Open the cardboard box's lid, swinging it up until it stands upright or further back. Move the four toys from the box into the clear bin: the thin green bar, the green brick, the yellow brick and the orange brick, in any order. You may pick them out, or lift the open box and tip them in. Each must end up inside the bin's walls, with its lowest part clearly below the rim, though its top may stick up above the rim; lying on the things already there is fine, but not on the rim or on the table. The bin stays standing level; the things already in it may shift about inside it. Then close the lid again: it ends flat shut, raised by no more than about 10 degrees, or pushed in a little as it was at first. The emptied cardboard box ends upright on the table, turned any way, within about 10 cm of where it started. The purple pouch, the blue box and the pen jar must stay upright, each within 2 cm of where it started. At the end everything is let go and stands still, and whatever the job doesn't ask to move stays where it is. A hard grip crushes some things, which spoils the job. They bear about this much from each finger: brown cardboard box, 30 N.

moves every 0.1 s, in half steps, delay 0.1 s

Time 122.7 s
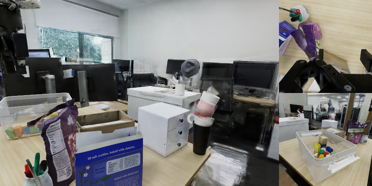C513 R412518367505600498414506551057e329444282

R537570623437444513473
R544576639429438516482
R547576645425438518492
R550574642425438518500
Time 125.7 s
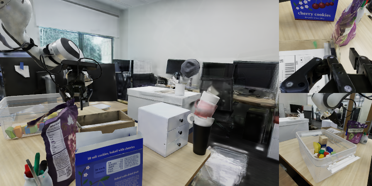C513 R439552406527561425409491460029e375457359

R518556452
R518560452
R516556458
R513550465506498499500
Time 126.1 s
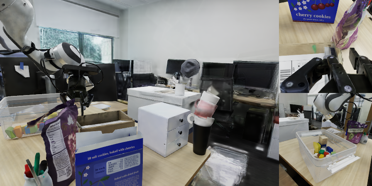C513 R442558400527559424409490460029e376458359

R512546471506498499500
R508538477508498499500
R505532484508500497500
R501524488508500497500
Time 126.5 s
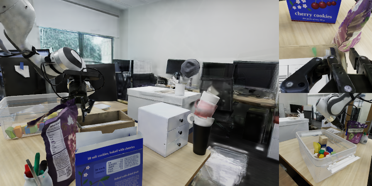C513 R443562397527559423409489460029e377458359

R499518492508500497500
R497518494508500497500
R497516494508500497500
R497518494508500497500
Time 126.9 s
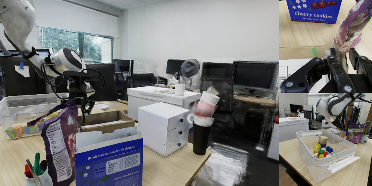C513 R444562397527559424409489459029e377458359

R497514492508500497500
R497506492
R495498494
R496492498
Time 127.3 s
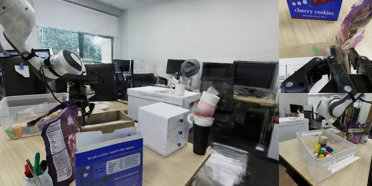C513 R444565396528560425409491459029e377457358

R496492500
R498494502
hold
hold
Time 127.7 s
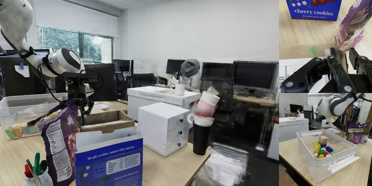C513 R443564396528561426409492459029e377456357

R502504500
R502504500
R502504502
R502504502
R502504502
R502504502
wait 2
R502502502498502500470
R502502502498502500470
R502500502500502500473
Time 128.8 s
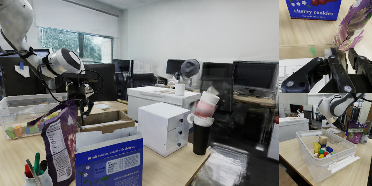C513 R443564395528561426409491459017e377456357

R502498504500502500482
R502496504500502500491
R500496504
R500498504
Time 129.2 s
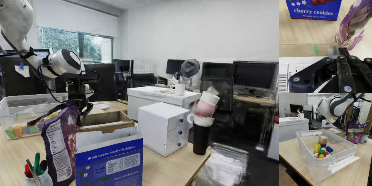C513 R444564396528561426409492459003e377456357

hold
hold
R496498498
R496498496
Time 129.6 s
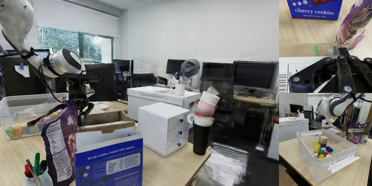C513 R444564396528561426409492459003e377457357

R496498496
R494496499500500502497
R494496501
R487492511515500511497
R480490522530502520497
R475486530545500528497
R475480534557498533497
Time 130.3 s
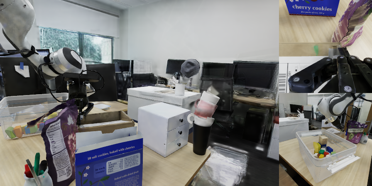C513 R442565399522568430408490462003e377455355

R475476530561494535497
R474476520563494533497
R473480510561492531497
R472486504561492529497
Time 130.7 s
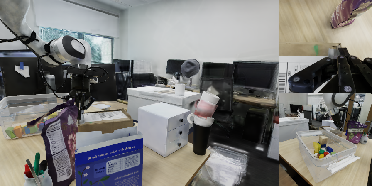C513 R440562405506588453409485460003e376449346

R474490498552492526497
R476492496546492520497
R479494494531492511497
R481496494520492504497
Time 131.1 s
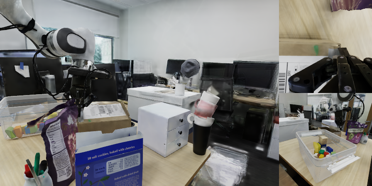C513 R439561406494596474411483457002e374445339

R483498493514492501497
R483498493510492499497
R485498493508494499521
R487498493508494499521
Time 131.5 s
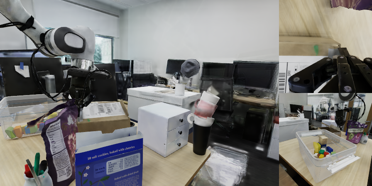C513 R438561407494597477412484456004e373444337

R489498491506494499520
R493500489504496500510
R495502488
R497504492
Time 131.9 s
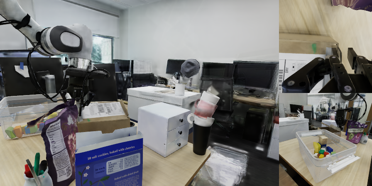C513 R437560406495598479413485453024e371443335

R500504498
R500504502
R502502504
R503502506
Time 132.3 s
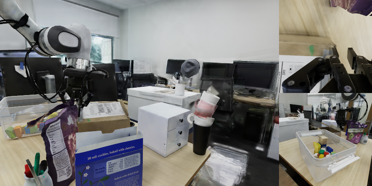C513 R437560405494598479413485453023e371442334

R502502504
R502502504
R502502504
R502502504
R502502504
R502502504
R502502504
R502502504
R504500504
R504500504
R502500504
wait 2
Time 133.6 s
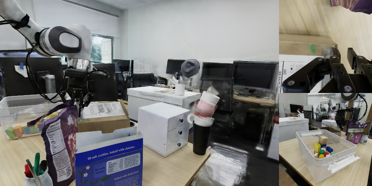C513 R437561405494598480413485453023e371443335

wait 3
R499486494498500498500
R501474490
R508444497493498489486
R514418501486496479486
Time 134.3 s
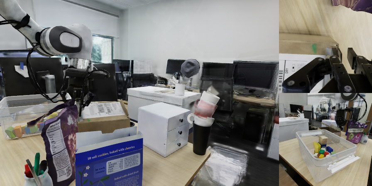C513 R438559406495598480413486453021e371443335

R519424532477492466489
R520442567472490456500
R528460614463486443500
R539472651456484432500
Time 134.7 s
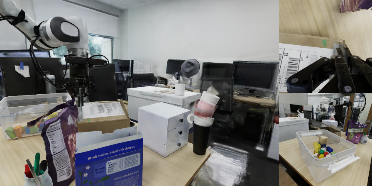C513 R441549414516594470415498448009e370445340

R548476664456486430500
R555476668460488431500
R555508648464492437500
R553534630467494443500
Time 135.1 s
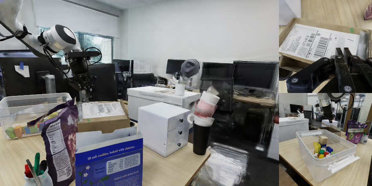C513 R445546437548576457423514438009e373456357

R543564603474496450500
R532582588476496456500
R527574554483498467500
R526558526490500473500
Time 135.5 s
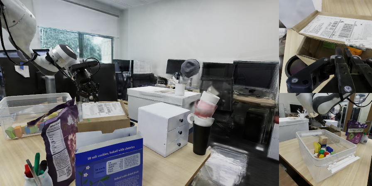C513 R449559449564559451429520432009e374472373

R535540487494502482500
R541526458497502486500
R538482451499502492500
R534446451499502494500
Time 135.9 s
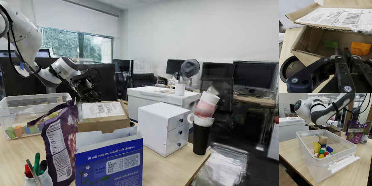C513 R453567446565554447429521433009e374478377

R526414458512506505500
R520390458523508516500
R516386450547510532500
R515390442564508545500
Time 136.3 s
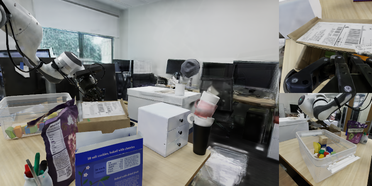C513 R457557442559562449424523440009e377470370

R518404428568506548500
R517418416566504546500
R507442415553502538500
R497464422543500530500
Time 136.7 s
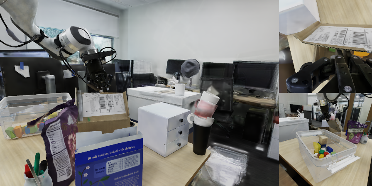C513 R464543435538588473415522453009e379455353

R498482412520500524500
R506492401504502520500
R513502400496502518500
R518508404493502517500
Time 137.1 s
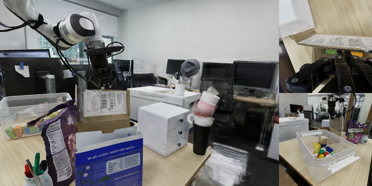C513 R467541423527594479411516457009e379449344

R508506427493500513522
R498502450493498509522
R454510478486498501520
R415522495478500498510
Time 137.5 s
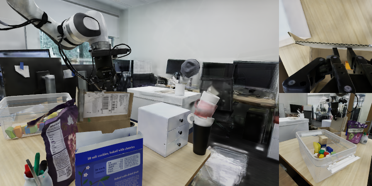C513 R470543416522595477410511457030e379448343

R366544508465502491500
R335560516454506484500
R335566518452508480500
R351564515454508478500
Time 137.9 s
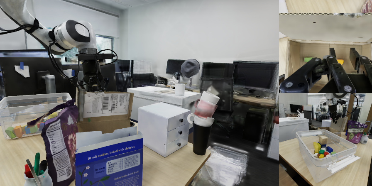C513 R448551420524589461410505457031e376450347

R388550508462508481500
R420538503468506483500
R462516499479506486500
R488502499487504487500
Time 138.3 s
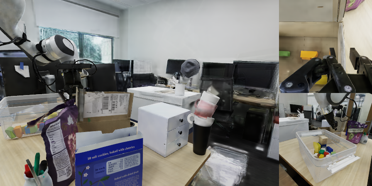C513 R430560422528580447410503457031e373453355

R504490498491504491500
R510486495493504493500
R510484495495502492500
R510486495495502492500
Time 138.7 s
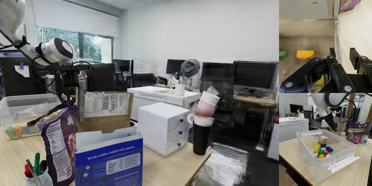C513 R430560422529578445409504458031e373455357

R508488495495502492500
R508488495495502492500
R506490497497502494500
R502494500
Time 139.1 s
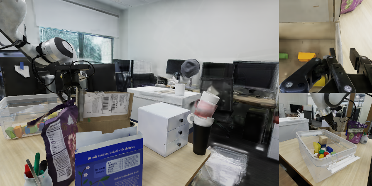C513 R431559422530577444409505459031e373455357

hold
hold
hold
hold
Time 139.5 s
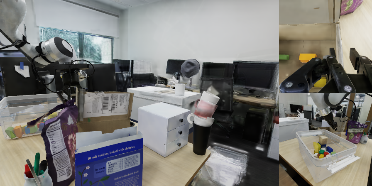C513 R430559422530577443409506459031e373455357

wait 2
R503510494
R505518490
R510542479
R515564467
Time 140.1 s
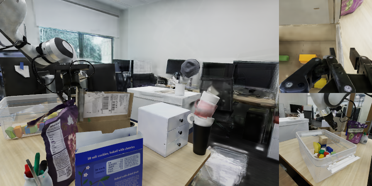C513 R431560421530576442409505460031e373456358

R515570465
R513570465
R511560467
R511554469506498501500
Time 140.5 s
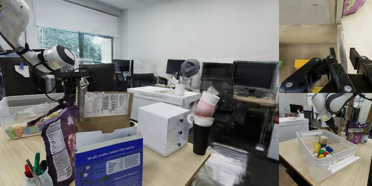C513 R434569416530575441409505460031e375457359

R508538475506498501500
R504528482506498501500
R501518490506498501500
R497514494508498501500
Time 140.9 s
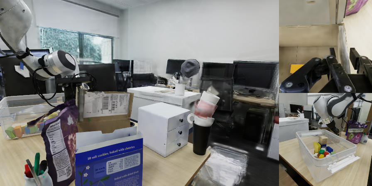C513 R435573414530574440408505460031e376458359

R498512496508498501500
R497512494508498501500
R497510494506498501500
R497510494506498501500
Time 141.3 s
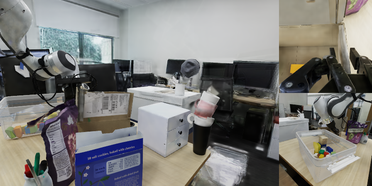C513 R435573414530575441409505460031e376458359

R497508492506498501500
R497502494
R497496494
R496490496
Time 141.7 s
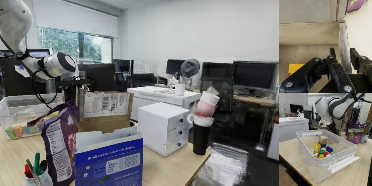C513 R435575413530576443409505460031e376457358

R496492500
R498496500
R500500502
hold
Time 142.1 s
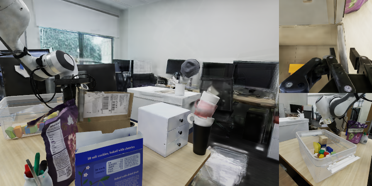C513 R434573413530577443409506459031e376456357

R502504500
R502504502
R502504502
R502504502
R502504502
R502504502
R500504502
R500504502500500500475
R500502502500500500475
R500502504500500500477
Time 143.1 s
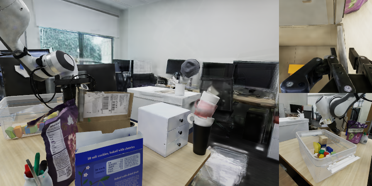C513 R434574413530577443409506459018e376456357

R502500504500500500487
hold
hold
hold
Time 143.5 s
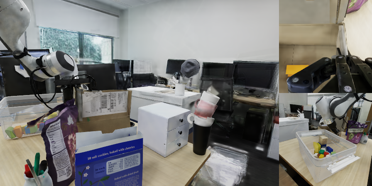C513 R434574413530577443409506459006e376456357

hold
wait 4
R500494500
R500490500
R501452494
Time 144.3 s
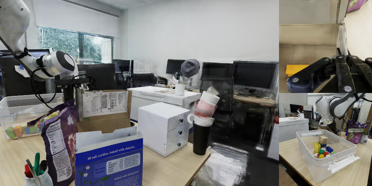C513 R435574413530577444409506459006e376456357

R503414490
R503362484500500504500
R500322476503498508500
R492298473509498511500
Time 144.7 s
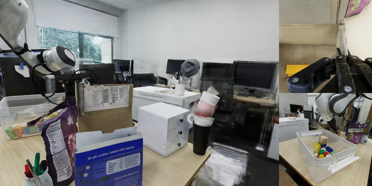C513 R437563415531577445409507459006e374453353

R485292471515496515500
R481318469515496515500
R479350470513496515500
R479404472507496511500
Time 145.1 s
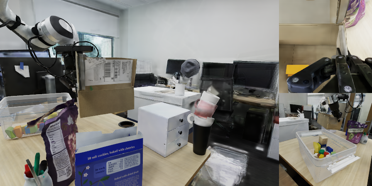C513 R438535414529583452409508459006e368445343

R480446476501496510500
R482476479499498508500
R482492481497498508500
R482494481497498508500
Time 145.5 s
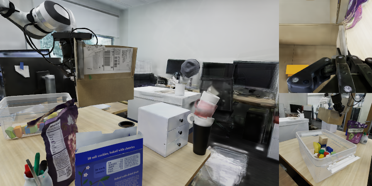C513 R437529413528584455409508459006e366443339

R484492481497498508500
R484492481497498508500
R484492481497498508500
R487492485497498506500
R489490489
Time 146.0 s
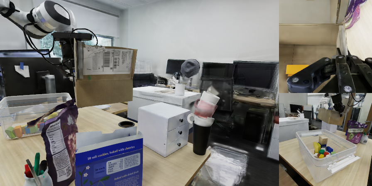C513 R436530412526585453409505458006e366443339

R493492493
R495494494
R496498496
hold
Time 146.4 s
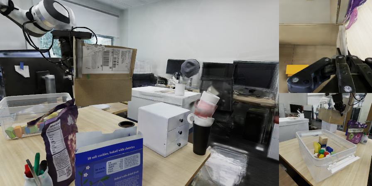C513 R436528411525585453409504458006e365442338

R498504498
R500504500
hold
hold
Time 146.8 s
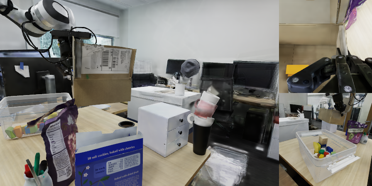C513 R435528411525585453410503457006e365442337

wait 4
R498500504
R494500505504500500500
R467494515509492507500
R440490523515484513500
R395480537526472524500
R363472544535462531500
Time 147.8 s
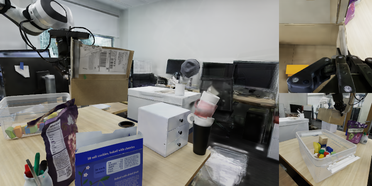C513 R428528414522588458412500453006e362441334

R339466546539456535500
R329462545541452537500
R325468545543454536500
R327474545543456538500
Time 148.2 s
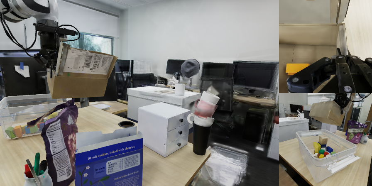C513 R403522423509598480424494435006e354437325

R329484545542460543500
R331490547540462545500
R332500549540468549500
R332506551539472551500
